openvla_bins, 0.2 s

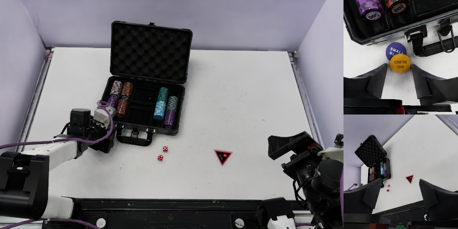R 295 87 715, 7 -62 78, 76 54 36, 91. L -251 95 1034, 29 -9 95, 90 38 -23, 62. Camera 954, 1 -52 -85

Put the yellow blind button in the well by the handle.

128 128 128 128 128 128 255 128 127 128 128 128 128 172
